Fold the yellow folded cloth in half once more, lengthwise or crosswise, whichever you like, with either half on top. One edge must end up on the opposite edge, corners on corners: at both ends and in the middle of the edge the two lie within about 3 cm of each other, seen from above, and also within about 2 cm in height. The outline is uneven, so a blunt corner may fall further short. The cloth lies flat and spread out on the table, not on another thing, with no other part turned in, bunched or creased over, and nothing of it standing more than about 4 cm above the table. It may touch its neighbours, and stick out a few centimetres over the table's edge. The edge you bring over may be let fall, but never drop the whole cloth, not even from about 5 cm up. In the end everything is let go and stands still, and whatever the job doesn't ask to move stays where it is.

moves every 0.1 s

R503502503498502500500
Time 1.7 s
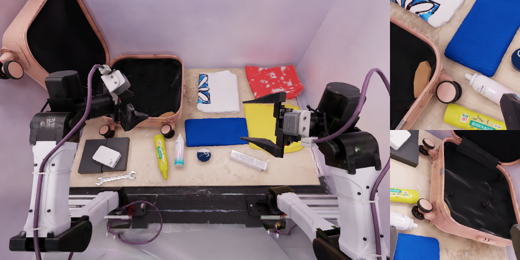C561 R532607314401511511502438579090 L460624340575535555555511417090

R506505506497504499500
R514512514492510498500
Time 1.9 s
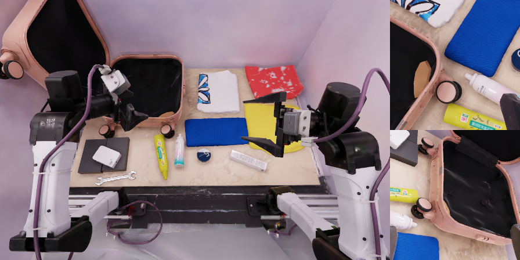C561 R533607315401511512502438579090 L460624340575535555555511417090

R521519521487515497500
R532529531480521495495
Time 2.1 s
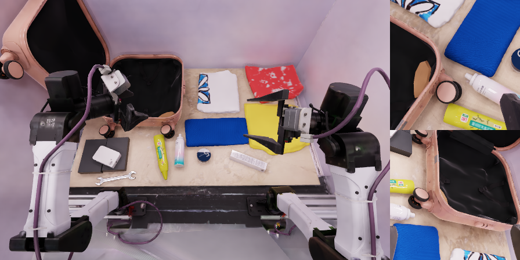C561 R535608317402512518507441580090 L460624340575535555555511417090

R538537537475525495495
R545541539472528495489
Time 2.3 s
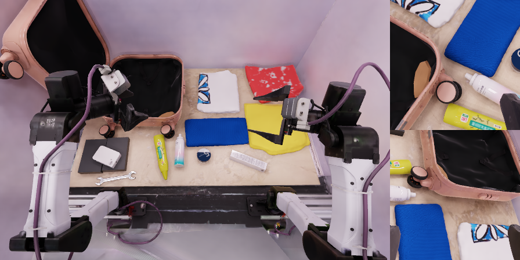C561 R543615326407519532519452586085 L460624340575535555555511417090

R547542537472530495493
R549541533473531496487
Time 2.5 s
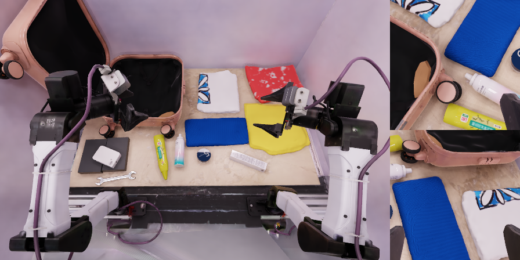C561 R550621333413526543532462587078 L460624340575535555555511417090

R550541531473531496491
R553544531471533498485
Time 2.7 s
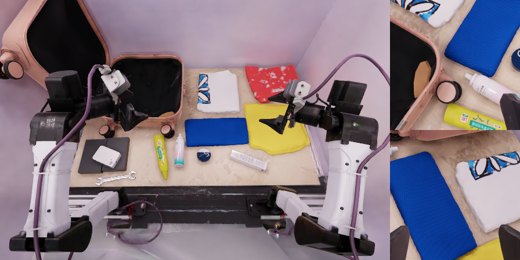C561 R556625337419531551541468585071 L460624340575535555555511417090

R555547532469534499490
R557549531469535500484
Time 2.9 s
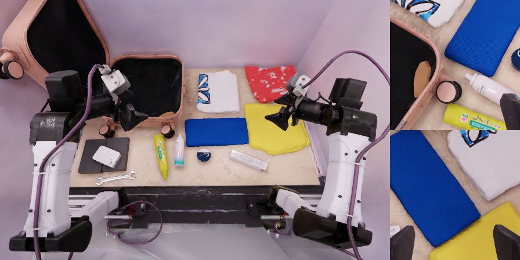C561 R566633343431542559557482580061 L460624340575535555555511417090

R558547530471536499490
R560546529473537499485
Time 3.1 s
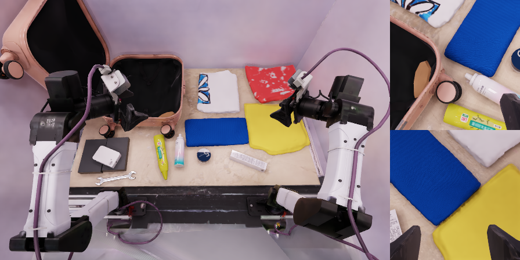C561 R574641348441552562570494571052 L460624340575535555555511417090

R561543528475537498491
R563542527476538498487
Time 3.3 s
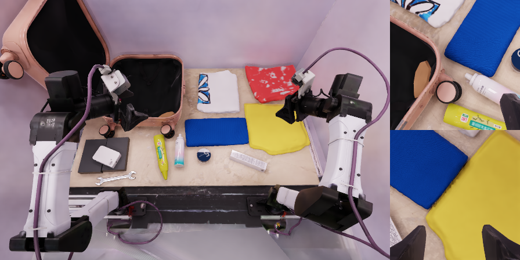C561 R582648352453561563581502559044 L460624340575535555555511417090

R565542527477539498493
R565540525478539498491
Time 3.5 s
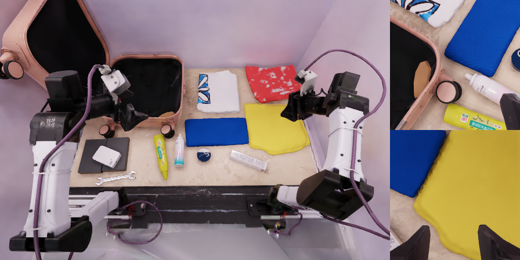C561 R591657356464571561590508544038 L460624340575535555555511417090

R565536524480539497495
R559527522484535496495
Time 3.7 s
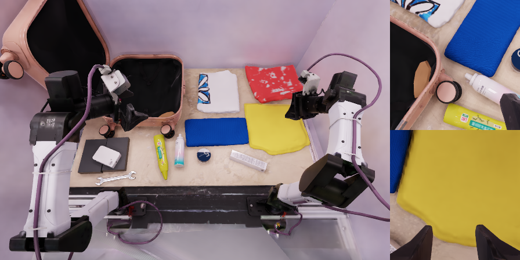C561 R600665359474579556596512526034 L460624340575535555555511417090

R554519520487531495500
R541508515492524496500
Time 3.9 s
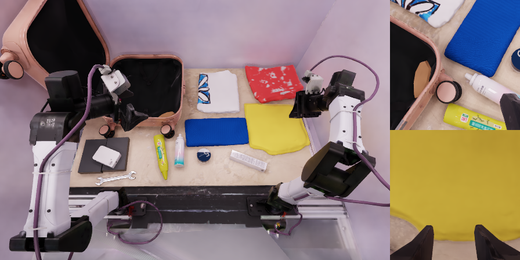C561 R606669361483584552598512512033 L460624340575535555555511417090

R531502512495518496500
R520496508499512497500
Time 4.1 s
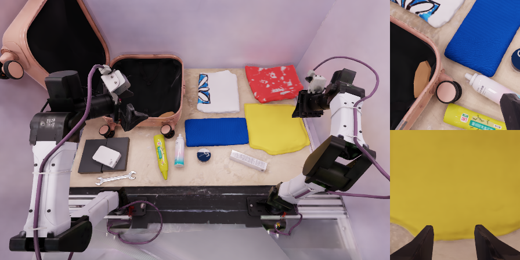C561 R610671362488586550599511505033 L460624340575535555555511417090

R513492506501508498500
R509490505503505498500
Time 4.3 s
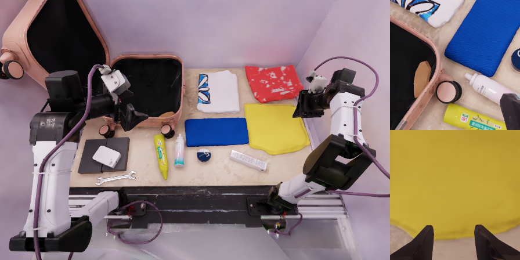C561 R611672362490587549599510502033 L460624340575535555555511417090

R508489505503504499500
R507490506503503499500
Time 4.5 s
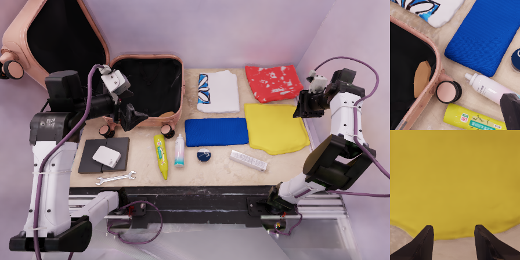C561 R611672362490587549599510501033 L460624340575535555555511417090

R506489506503503499500
R505491505503503499500
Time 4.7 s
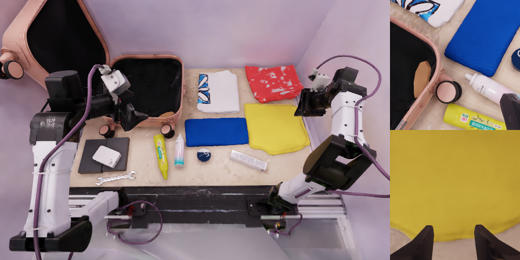C561 R612670363492586551600510500033 L460624340575535555555511417090

R503496503
hold
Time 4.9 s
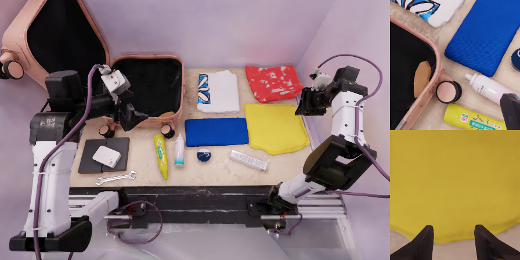C561 R613669363492585551600510499033 L460624340575535555555511417090

hold
hold
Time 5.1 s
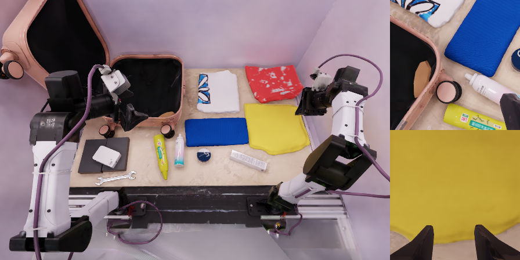C561 R613669363493585552600509498033 L460624340575535555555511417090

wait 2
R503502501498499499500
R506505502496499498500
R516512505490500496500
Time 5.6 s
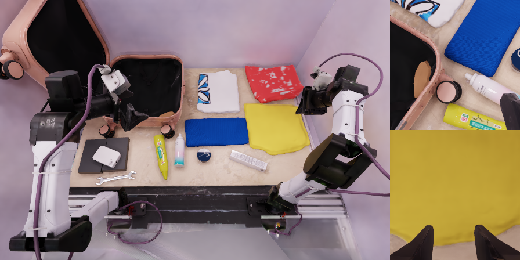C561 R614669365494586551600508498033 L460624340575535555555511417090

R523520506485500494500
R533531506477499492500
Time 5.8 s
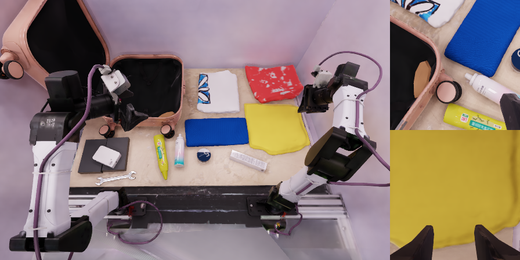C561 R618672368497588547600505496033 L460624340575535555555511417090

R539540504471499490500
R541547502466499488500
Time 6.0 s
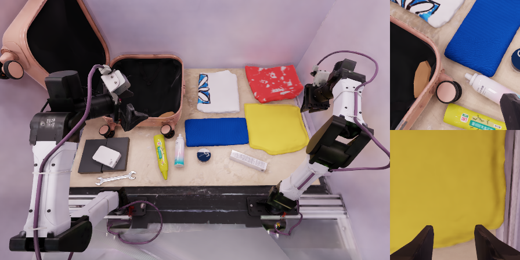C561 R623676371500592540600502495033 L460624340575535555555511417090

R541552498464498487500
R533555493466498488500
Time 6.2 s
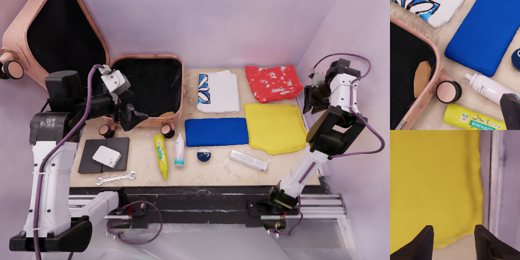C561 R633687375507597523600494493033 L460624340575535555555511417090

R527555489469498490500
R514548487476497493500
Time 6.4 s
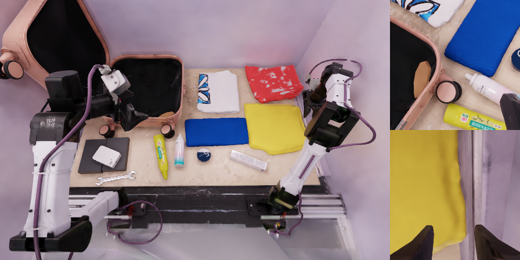C561 R637694375511599513599490493033 L460624340575535555555511417090

R507540488483496495500
R501529489490496497500
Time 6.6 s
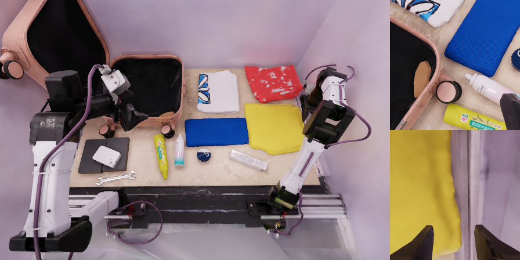C561 R640702374514599503599486494033 L460624340575535555555511417090

R499523492494496498500
R497523492494496499500
